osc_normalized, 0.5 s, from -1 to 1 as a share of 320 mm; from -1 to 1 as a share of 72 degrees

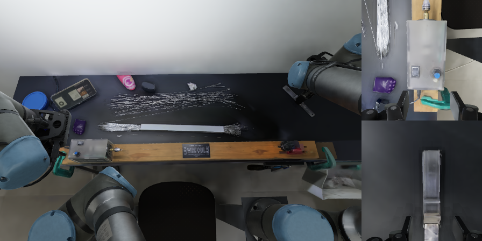R 461 -529 27, 0 -1 -100, 55 -83 1, 52. L 237 342 189, 1 1 -100, -100 0 -1, 54. Camera 75 -2 775, 37 -2 -93, -2 -100 1

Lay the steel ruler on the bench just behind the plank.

[0.001, 0.000, -0.016, 0.000, 0.000, 0.000, -0.19, 0.000, 0.000, 0.000, 0.000, 0.000, 0.000, -0.24]
